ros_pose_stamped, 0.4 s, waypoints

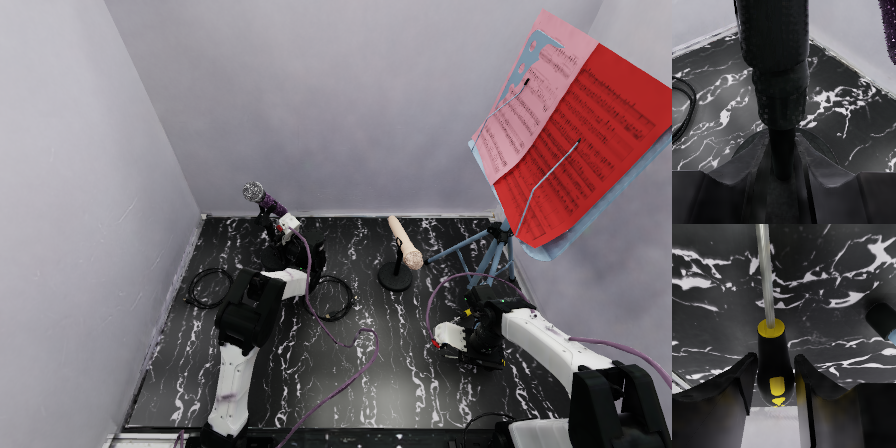R 197 -314 48, -2 -1 -100, 99 -17 -2, 26. L 524 262 128, 63 78 -6, 78 -63 2, 17. Camera -108 71 885, 69 0 -73, 0 -100 0
right_pose: {position: {x: 0.1968, y: -0.3140, z: 0.0477}, orientation: {x: -0.763, y: -0.646, z: 0.010, w: 0.003}}
right_gripper: {position: 0.0264}
left_pose: {position: {x: 0.5242, y: 0.2622, z: 0.1282}, orientation: {x: -0.652, y: -0.321, z: -0.623, w: 0.289}}
left_gripper: {position: 0.0168}

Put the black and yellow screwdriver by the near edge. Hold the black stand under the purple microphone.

right_pose: {position: {x: 0.1899, y: -0.2800, z: 0.0529}, orientation: {x: -0.843, y: -0.537, z: 0.012, w: 0.009}}
right_gripper: {position: 0.0000}
left_pose: {position: {x: 0.5157, y: 0.2682, z: 0.1373}, orientation: {x: -0.703, y: -0.220, z: -0.644, w: 0.206}}
left_gripper: {position: 0.0000}
